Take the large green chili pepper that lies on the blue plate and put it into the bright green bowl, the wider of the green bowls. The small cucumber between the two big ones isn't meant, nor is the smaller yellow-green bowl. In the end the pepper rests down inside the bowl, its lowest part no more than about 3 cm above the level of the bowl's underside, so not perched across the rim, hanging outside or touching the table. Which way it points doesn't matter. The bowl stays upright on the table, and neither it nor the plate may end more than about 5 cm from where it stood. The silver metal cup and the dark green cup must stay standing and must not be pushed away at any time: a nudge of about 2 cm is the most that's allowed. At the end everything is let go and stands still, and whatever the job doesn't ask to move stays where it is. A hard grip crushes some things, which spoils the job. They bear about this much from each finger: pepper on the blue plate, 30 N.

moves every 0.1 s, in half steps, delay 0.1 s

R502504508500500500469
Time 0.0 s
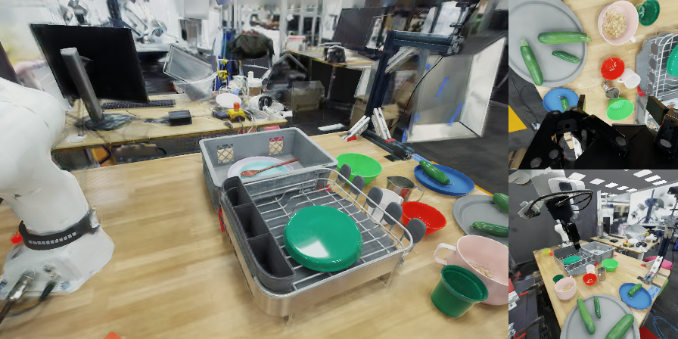C533 R649540355480596521403483484088e662439230

R502510518500500500469
R512532555499500497472
R519550591499498497482
R527572632498498496492
R531586658494496494500
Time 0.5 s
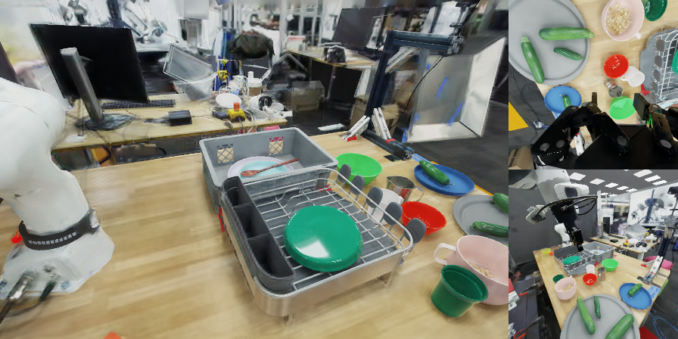C533 R650544360481596522403484484057e661439236

R535596673495496490500
R537602681494494487500
R536606683494494487500
R534606682494494487500
R534608682496494488500
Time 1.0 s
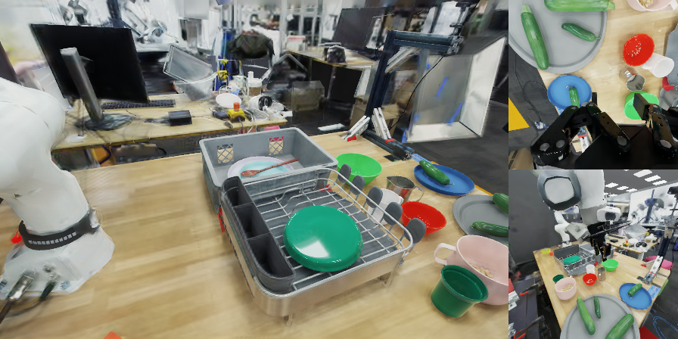C533 R656562388486597518402489483057e651443273

R537610679497494486500
R537616674498494489500
R535620670497494491500
R529626662497494493500
R525630652496496495500
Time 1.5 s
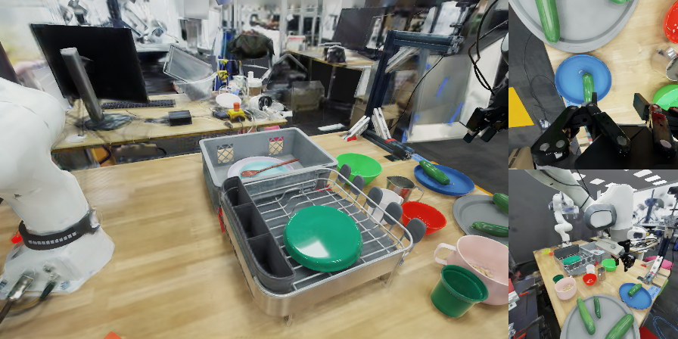C533 R662579413494598517402498481057e644459300

R518626631497496498500
R514620611
R507598585497498501500
R502576563
R497544546
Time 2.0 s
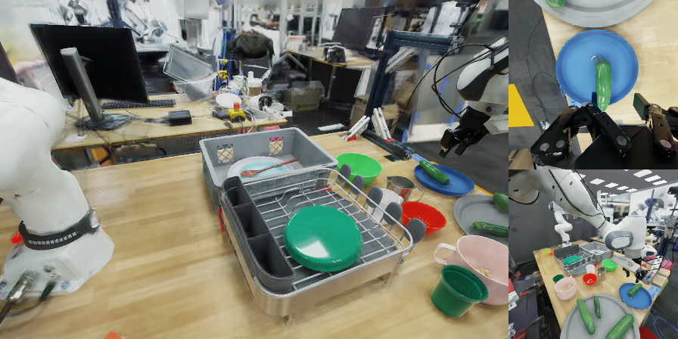C533 R666602430499599516402503478057e643481318

R493522533498500506500
R494506524500502507500
R494498517499502509500
R495496516499502509500
R494498513497502508500
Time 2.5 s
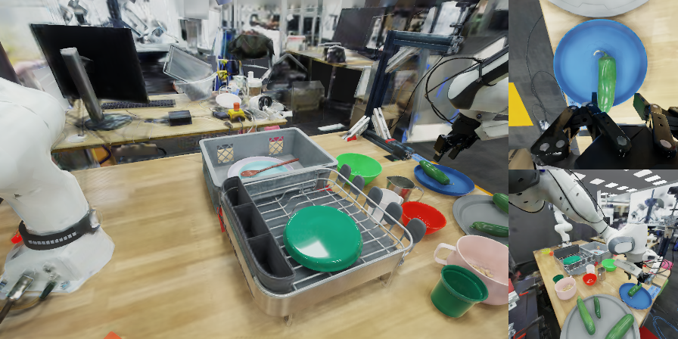C533 R666606433500599516403503478057e644488321

R495498511497502508500
R493500510498502506500
R495500511
R497502508
R500502504
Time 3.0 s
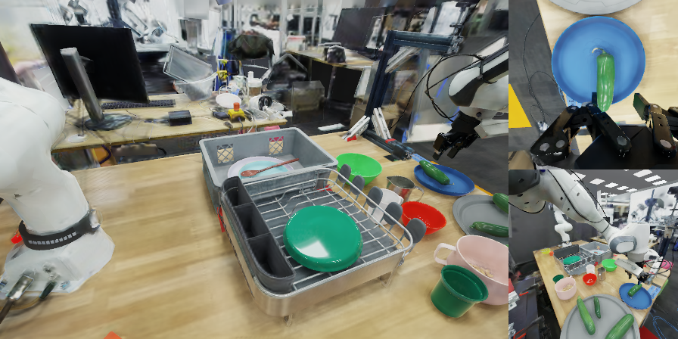C533 R666606434497599515402501478057e645488321

hold
hold
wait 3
R501514503
R505530508
R506554513500502500500
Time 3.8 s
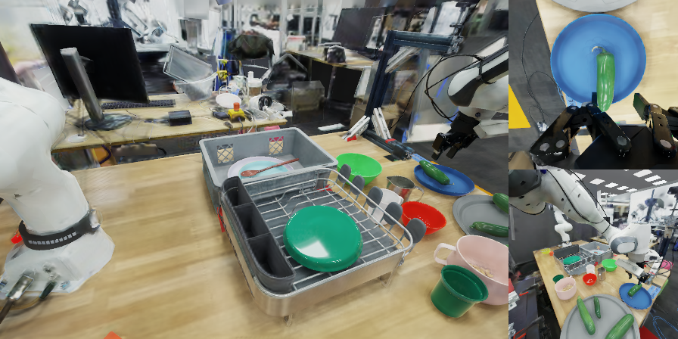C533 R666607435497599515402500478057e645491322

R508568517
R510570518
R507552519
R506542520
R503532521
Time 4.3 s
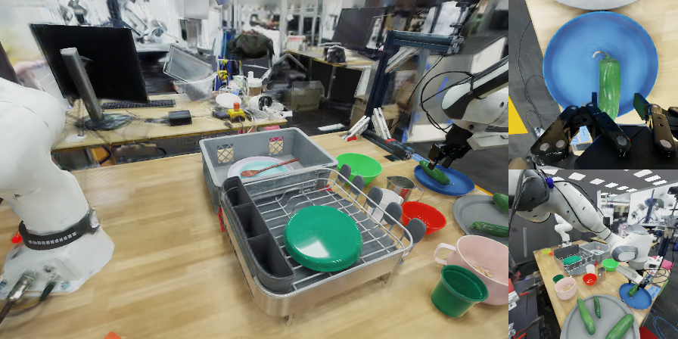C533 R667618435496599513402499479057e647498324

R502528518
R502526516
R502524516506504499500
R504522517506504499500
R504522517506504499500
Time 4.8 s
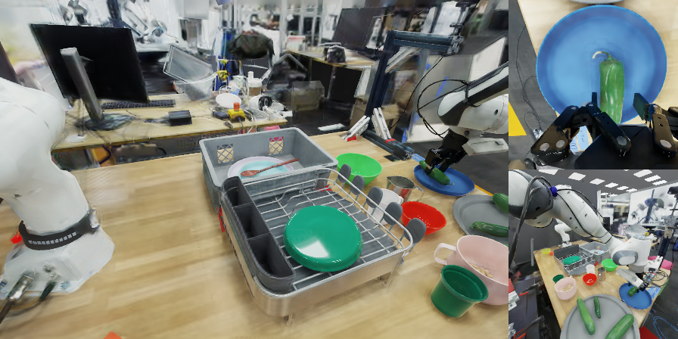C533 R666622436496599513402499479057e647502325

R505522515507502497500
R505518515507502497500
R505512515507502497500
R503506514
R503502514
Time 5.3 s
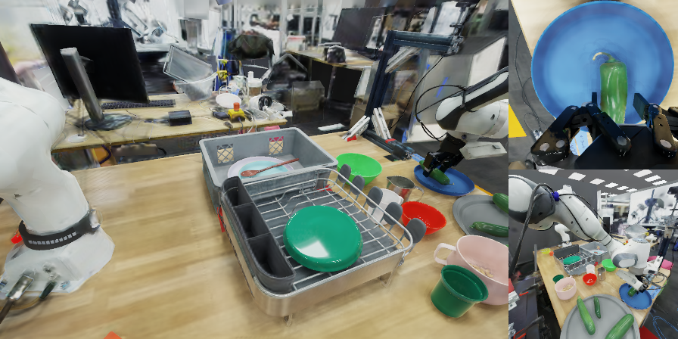C533 R666626436496599513402499480057e648505326

R504500512
R504500512
R503502509
R501502506501500498475
R501502503500500500475
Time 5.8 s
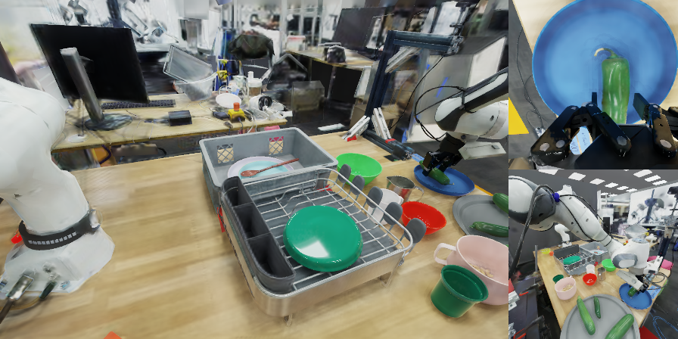C533 R667626438497599515402500480055e648505326

R502500501500500500478
R502498501500500500488
hold
hold
hold
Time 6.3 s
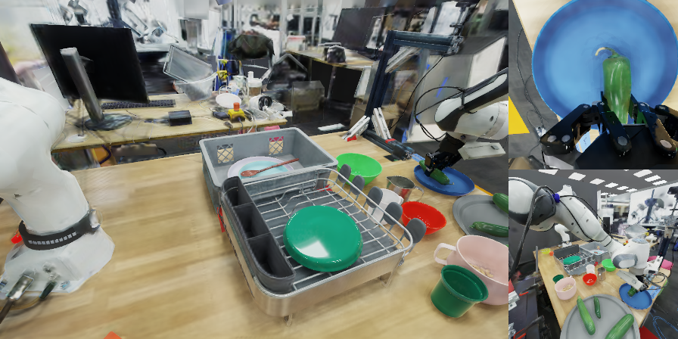C533 R667626438497599516402500480032e648505326

hold
R501490498
R501482498
R497448498
R491414496
R465388492
R439374480
R407390463492498497500
R386410452491500496500
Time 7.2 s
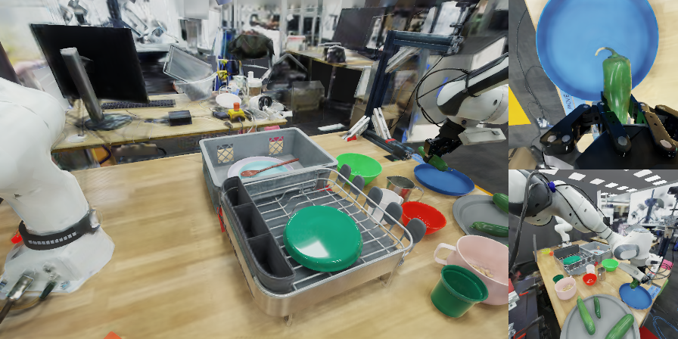C533 R660610444495598520402499480032e645498324

R375438447493500496500
R374456444493500496500
R377470447496500495500
R383476453499502494500
R385482456502502494500
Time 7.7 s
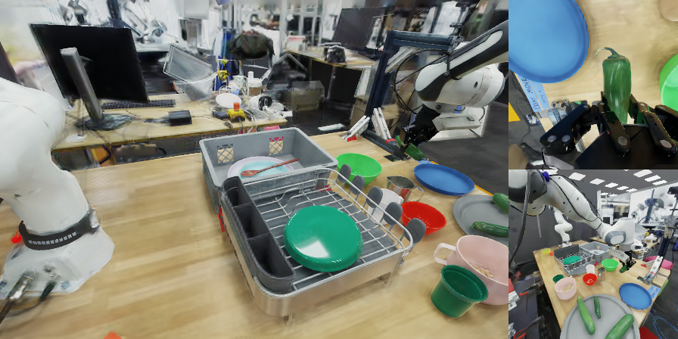C533 R632602441492598520402496480032e634490320

R385486461503502492500
R385492464503500492500
R384494465503500492500
R391502470503502492500
R396510473503502492500
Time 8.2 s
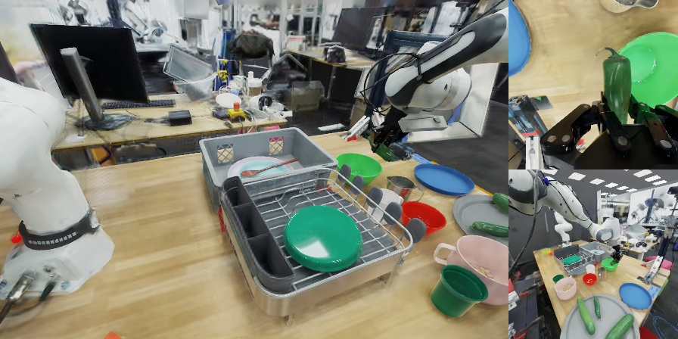C533 R605601437492597522402496480032e624490317

R420522479503502492500
R441530488503500492500
R473526497503500492500
R495520504503500492500
R508510505503500492500
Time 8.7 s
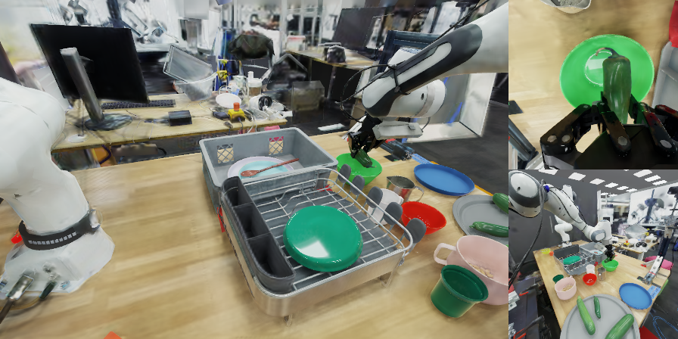C533 R591606434492597522402496481032e618492315

R511502505503500492500
R511498505503500492500
R511496502503500492500
R511498502503498492500
R511498502503498492500
R507498500502500494500
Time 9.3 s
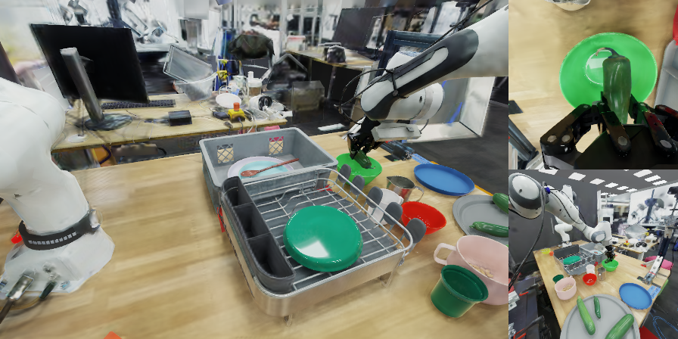C533 R592606435492597523402497481032e617493315

R504500498
hold
hold
R502500497
R504500498
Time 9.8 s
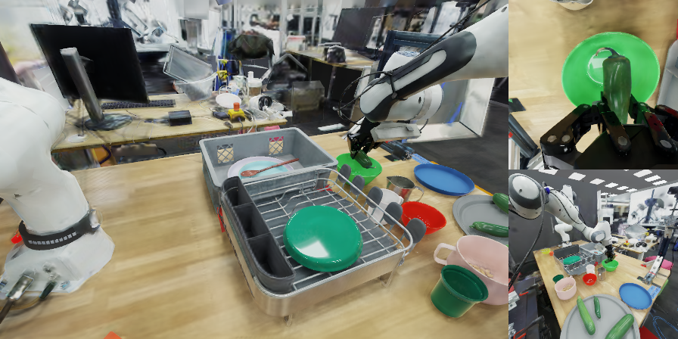C533 R592606435495597524402500481032e616493315

R504500498
hold
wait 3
R502512497
R503522495
R503540495
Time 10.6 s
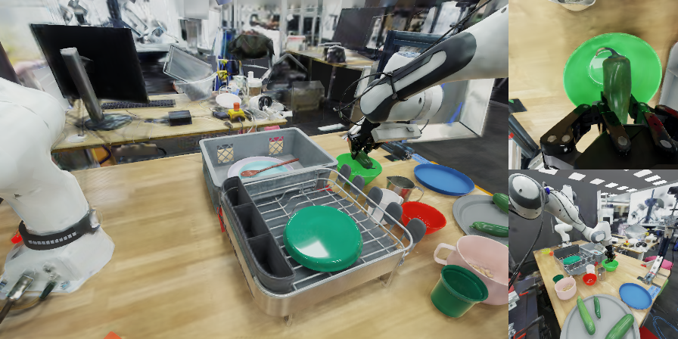C533 R593607435495597524402500481032e616494315

R503548495
R499550497
R496538500
R492530502
R491524503
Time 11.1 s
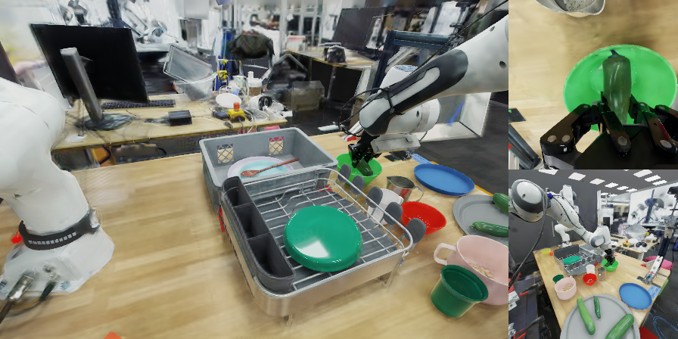C533 R595615433497597524402502481032e616497316

R490520505
R490520508
R489520510
R489522510498500506500
R488520511498500506500
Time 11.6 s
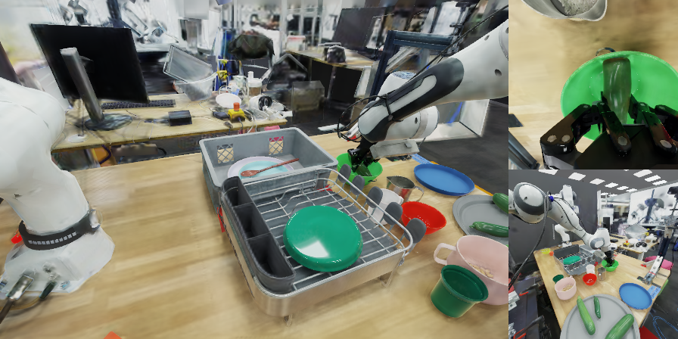C533 R595618432498597524402502481032e615499316

R487516513500500507500
R487512513500500507500
R488508511500500507500
R488506511498500506500
R488504511498500506500
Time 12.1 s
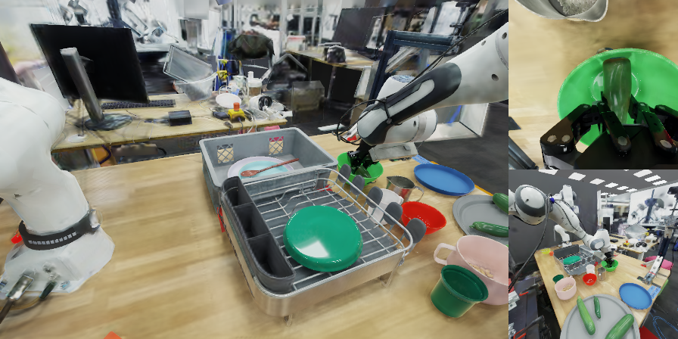C533 R595620433498597524402502481032e616501317

R488504511498500506500
R492504509
R494504506
R496502502
R496500500
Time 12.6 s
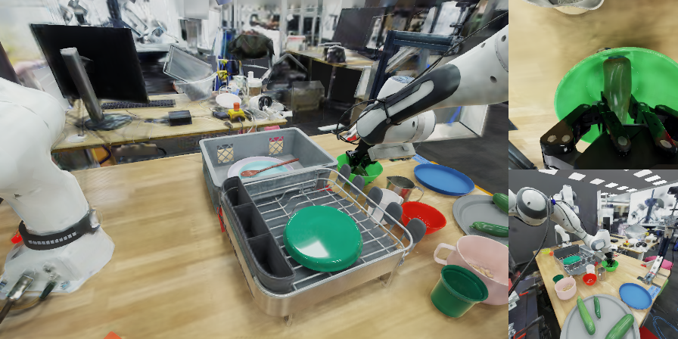C533 R594621434495597524402500481032e617502318

R495498497
R498498496
R499498497
hold
hold
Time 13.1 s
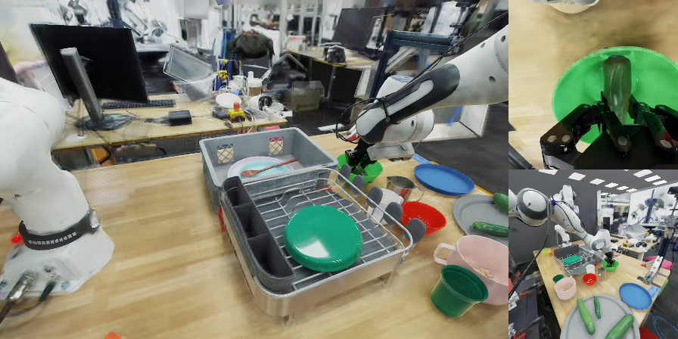C533 R593621434495597523402499481032e617503318

hold
hold
hold
hold
hold
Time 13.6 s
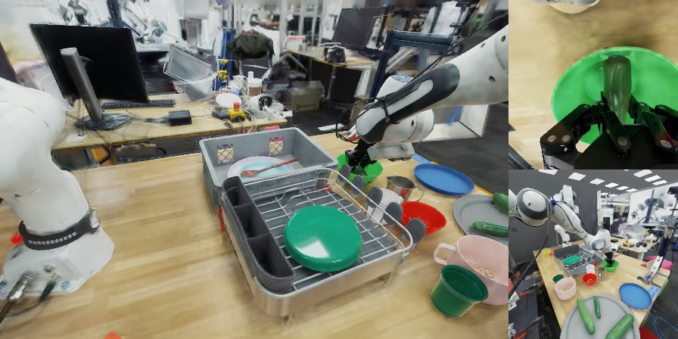C533 R593621434495597523402499481032e617503318

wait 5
R501498498500500500524
R501498498500500500524
R501498498500500500521
R502498497500500500512
R502492497
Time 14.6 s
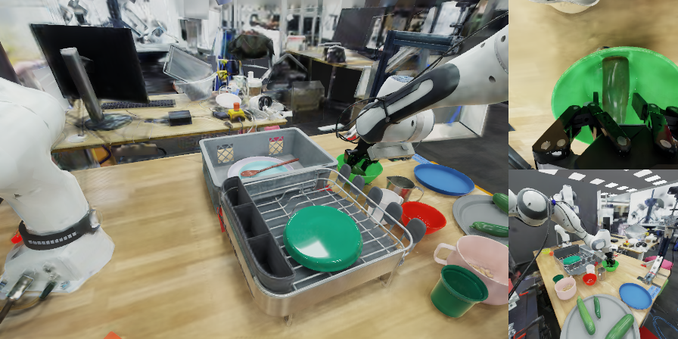C533 R593621434495597523402499481056e617502318

R502484497
R504456491
R504430483
R507404471498500499532
R510386459498500499532
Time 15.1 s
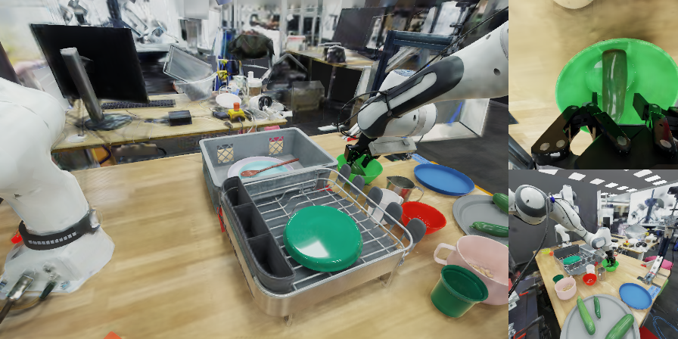C533 R593614436494597525402499481059e617497316

R514384445497500498529
R516388434497500498520
R519410431495500497511
R520430432
R518458443496498495500
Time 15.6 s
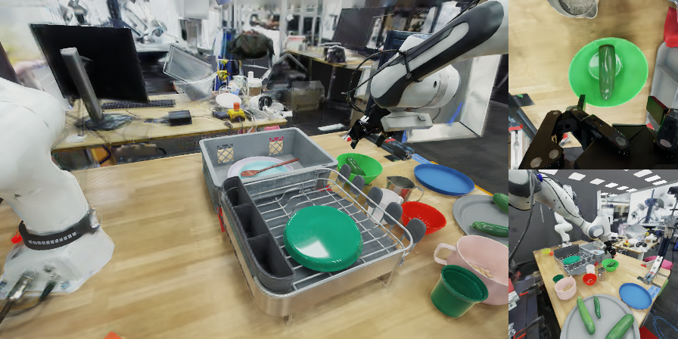C533 R594594430493597524402497481088e618482311

R515478455499498494500
R515492467499498494500
R511498476500498493500
R510500485502498494500
R508500488502498494500
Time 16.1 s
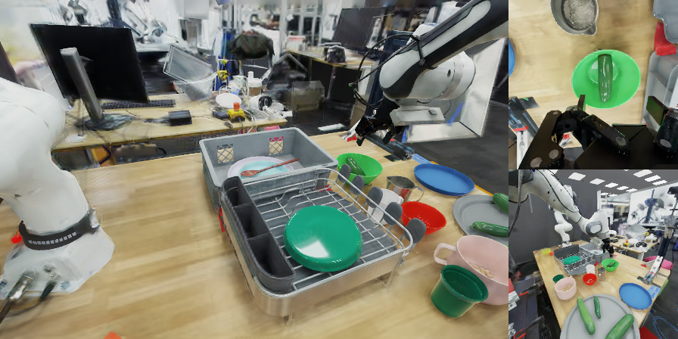C533 R596591426492597523402497481088e619476307

R507498490502498494500
R505498492502498494500
R504496493
R502496497
hold
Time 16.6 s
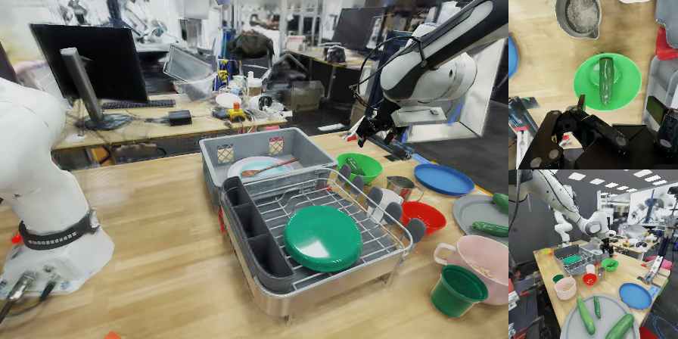C533 R596591424494597522402499479088e619475307

hold
hold
hold
hold
hold
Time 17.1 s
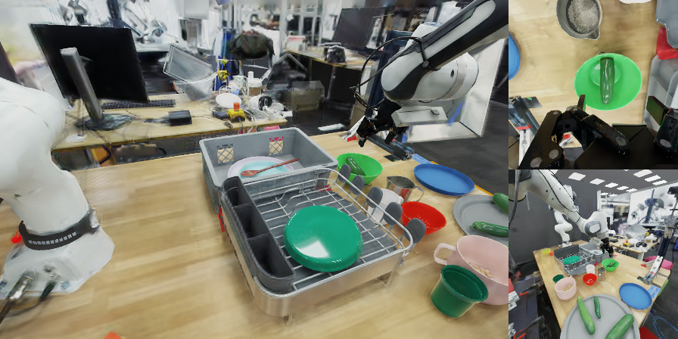C533 R596591424495597523402499480088e619475306

hold
hold
hold
hold
hold
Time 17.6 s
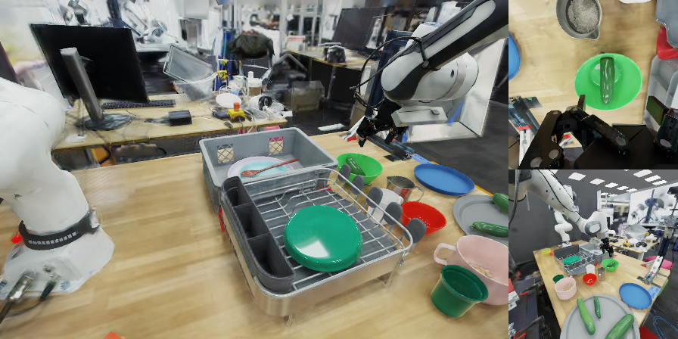C533 R596591424495597523402499480088e619475306

hold
hold
hold
hold
hold
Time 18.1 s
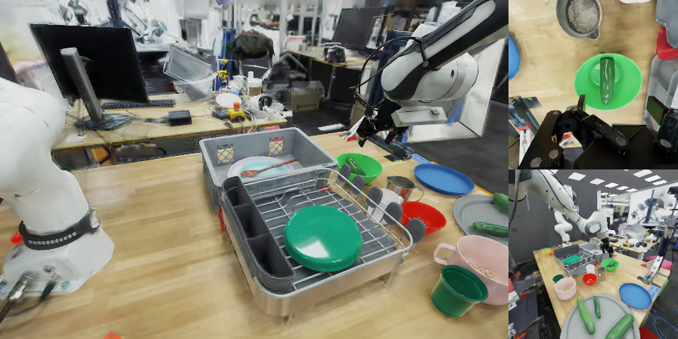C533 R596591424495597523402499480088e619475306

hold
hold
hold
hold
hold
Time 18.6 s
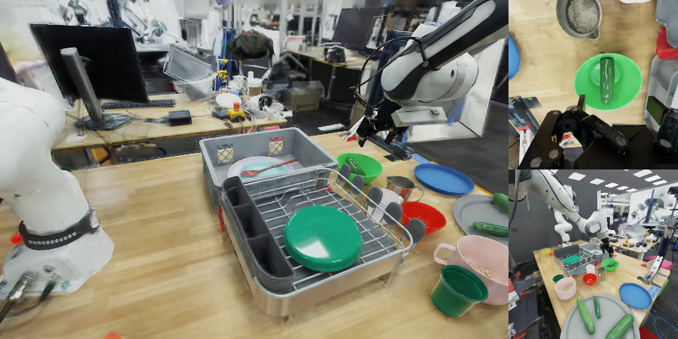C533 R596591424495597523402499480088e619475306

done
